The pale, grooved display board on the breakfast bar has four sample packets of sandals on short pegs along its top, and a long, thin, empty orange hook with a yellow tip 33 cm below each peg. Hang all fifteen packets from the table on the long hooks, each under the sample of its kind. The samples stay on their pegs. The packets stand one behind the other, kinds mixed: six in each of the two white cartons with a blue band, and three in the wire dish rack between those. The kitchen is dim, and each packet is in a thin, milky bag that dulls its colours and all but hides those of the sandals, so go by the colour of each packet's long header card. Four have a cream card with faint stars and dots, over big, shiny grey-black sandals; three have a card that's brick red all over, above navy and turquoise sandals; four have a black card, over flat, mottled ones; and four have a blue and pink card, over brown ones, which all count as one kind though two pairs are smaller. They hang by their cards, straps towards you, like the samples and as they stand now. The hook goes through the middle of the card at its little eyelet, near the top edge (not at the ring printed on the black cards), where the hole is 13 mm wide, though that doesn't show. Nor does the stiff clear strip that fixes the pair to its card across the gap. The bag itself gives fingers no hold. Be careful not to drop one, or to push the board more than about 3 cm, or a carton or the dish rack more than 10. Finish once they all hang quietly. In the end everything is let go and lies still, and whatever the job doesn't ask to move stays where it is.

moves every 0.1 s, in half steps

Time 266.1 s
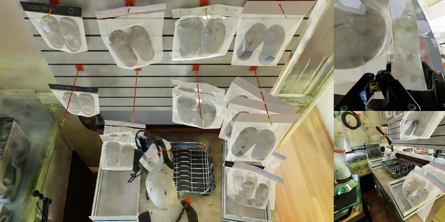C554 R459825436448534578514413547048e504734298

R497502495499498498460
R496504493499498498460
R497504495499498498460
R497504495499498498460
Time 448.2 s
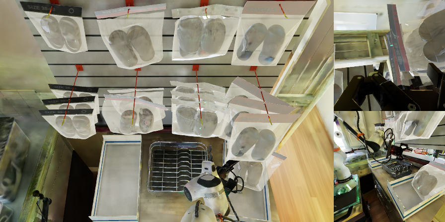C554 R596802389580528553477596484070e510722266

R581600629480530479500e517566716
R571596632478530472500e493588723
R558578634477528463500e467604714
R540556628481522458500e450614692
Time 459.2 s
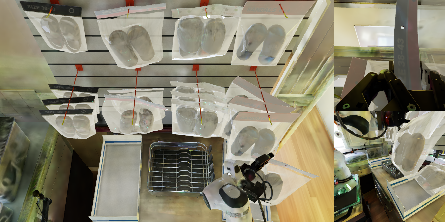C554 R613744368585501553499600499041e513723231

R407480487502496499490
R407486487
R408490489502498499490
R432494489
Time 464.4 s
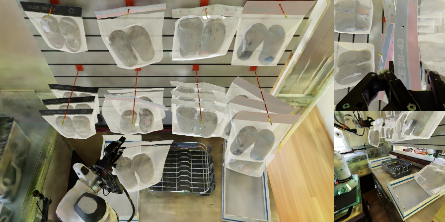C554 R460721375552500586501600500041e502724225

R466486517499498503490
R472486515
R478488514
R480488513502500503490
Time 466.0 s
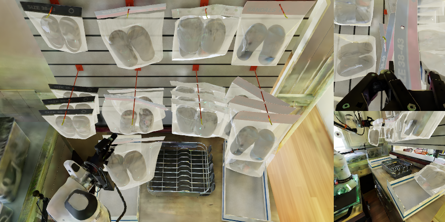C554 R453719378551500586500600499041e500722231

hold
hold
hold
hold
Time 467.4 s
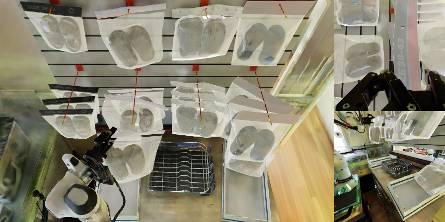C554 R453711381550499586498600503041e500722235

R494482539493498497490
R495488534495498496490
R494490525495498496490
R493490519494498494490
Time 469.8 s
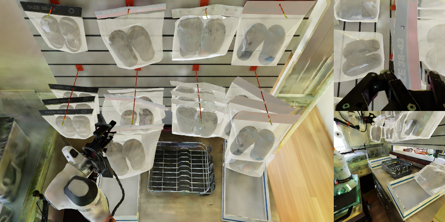C554 R452709386550500587500600500041e498721239

R507500519
R506500517
R504500521
R500502523
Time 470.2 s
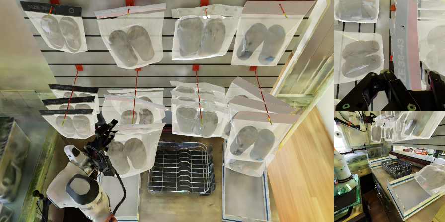C554 R453709388550501586500600499041e498721240

R500500523
R497502525
R495504527
R494504525
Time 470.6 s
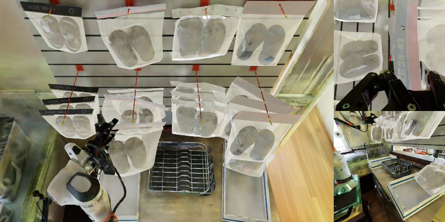C554 R453710390550502586499600499041e497721241

R497500521
R496498517
R497496514
R497496511
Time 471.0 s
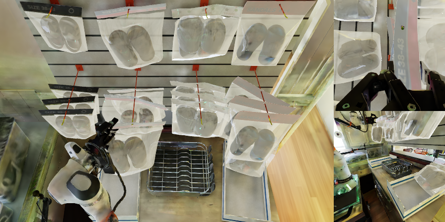C554 R453711391550502586499600498041e497721242

R497496511
R497496511
R498498508
R496498505
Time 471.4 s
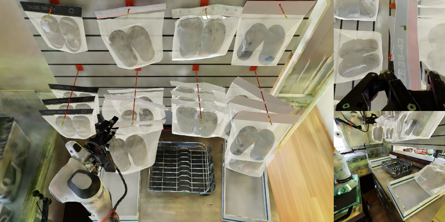C554 R454710392550500587501600499041e497720243

R496500500
R496500498
R498500497
hold
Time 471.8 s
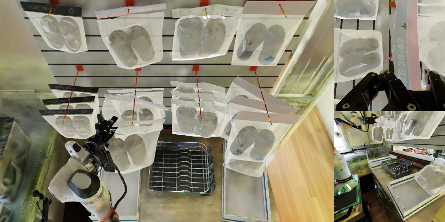C554 R453710392550500587500600500041e497720244

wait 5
R502502511
R502502522502500499490
R501502551500492500490
R498502572500484500490
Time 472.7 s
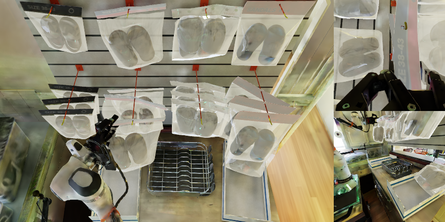C554 R453710395548500588500600500041e497720245

R497502568500484500490
R497500563500486500490
R494498555501486502490
R494498551501488502490
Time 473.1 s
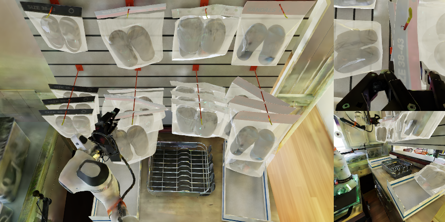C554 R453711404542499591500600500041e497720249

R495496545501490502490
R496496535498492501490
R496496531498494501490
R496496528
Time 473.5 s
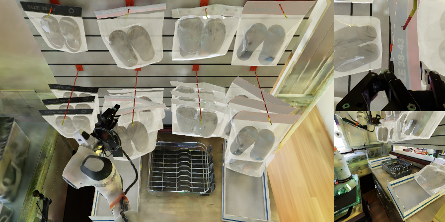C554 R453711408539500592500600500041e497720252

R498496527
R496496528
R497496530
R499496524
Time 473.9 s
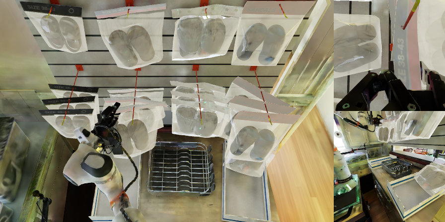C554 R453711411539500592499600500041e496720255

R498496520
R499496513
R499494510
R498494508
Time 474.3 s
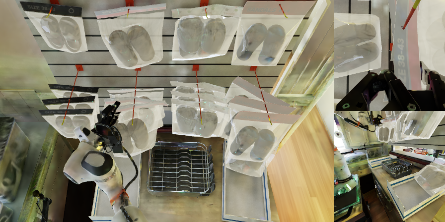C554 R453711412539500592499600500041e496720256

R500496507
R500498507
R500498504
hold
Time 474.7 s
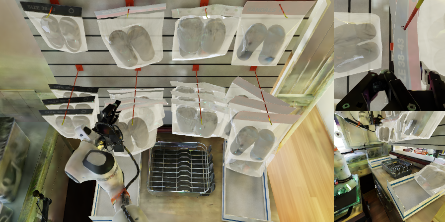C554 R453711413538500592499600500041e496720256

hold
R496500498
hold
hold
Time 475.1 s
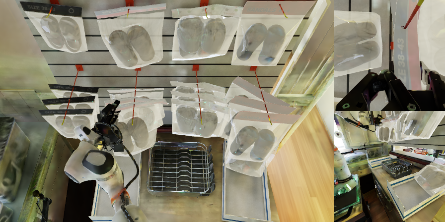C554 R452711413538500593500600500041e496720256

hold
R502500499500500500524
R502500499500500500524
R502500499500500500524
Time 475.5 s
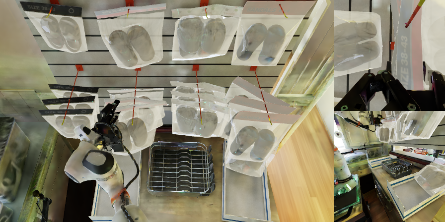C554 R453710413538500593500600500052e496720256

R502502499501500502517
R500504500501500502508
R500508500
R500508500
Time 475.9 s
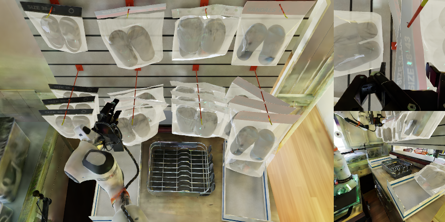C554 R453710413538500593500600500065e496720256

R499506498
R501506497
R501506497
R501506497
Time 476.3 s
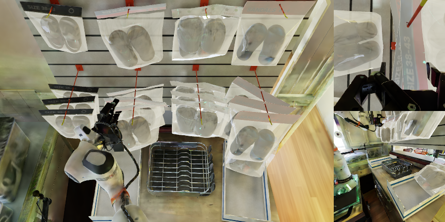C554 R453710413538500593500600500065e496720256

R501504497
R494502483
R488500465
R484504437
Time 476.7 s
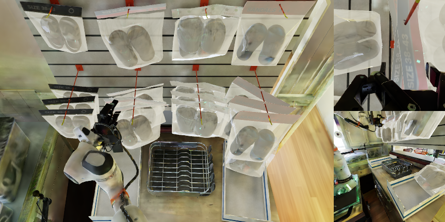C554 R451711412537500593500600500065e496720255

R489508410
R498510414
R512518405
R523528401497506502500
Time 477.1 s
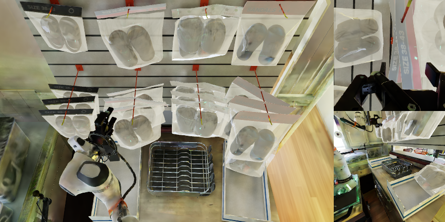C554 R448712402535498594501600502065e497720248

R528536393497506502500
R526528413497506502500
R535534412497508502500
R542540412497510502500
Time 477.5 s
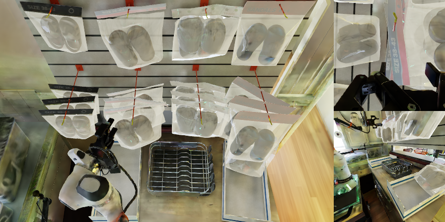C554 R450716392536498593502600501065e500721238

R544542416497510502500
R557548422496514500500
R571552429496516500500
R570548442496516500500
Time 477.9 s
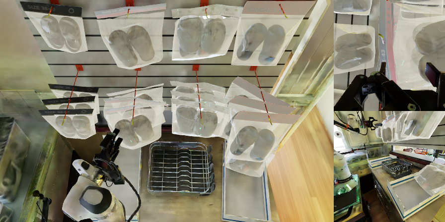C554 R456722383540498592503600501065e503723230

R578548456494518499500
R587548469494520499500
R595552478494522499500
R599552485496524498500
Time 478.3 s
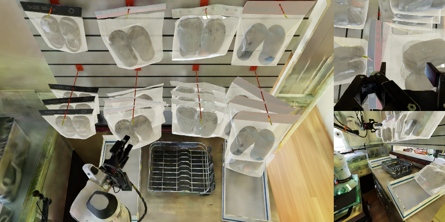C554 R467730380548499588505600498065e505724225

R600550487495524496500
R599546488497522495500
R574528489500516496500
R574526489500516496500
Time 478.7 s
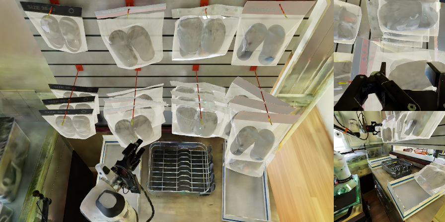C554 R479738380555500583507600495065e504725224

R578528489500518493500
R590534489500522493500
R571526489500516496500
R571528489500516496500
